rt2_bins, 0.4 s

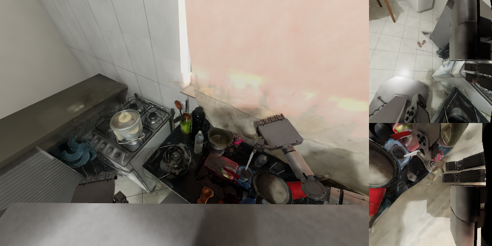R 423 -417 329, 17 -28 -95, -76 58 -31, 37, tips -108 -48 145, -121 -89 141, -95 -104 144, -51 -80 42, -34 -101 42. L 139 325 270, -21 12 -97, 51 86 0, 129, tips -106 23 157, -177 161 136, -153 183 138, -46 83 41, -29 103 40. Base. Camera 36 1 915, 66 1 -76, 1 -100 -1

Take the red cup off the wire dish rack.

0 128 128 136 128 129 126 170 129 133 131 121 120 133 116 115 133 128 128 128 128 128 128 128 128 128 128 128 128 61 128 128 128 128 128 128 128 128 128 128 128 128 128 128 128 128 128 128
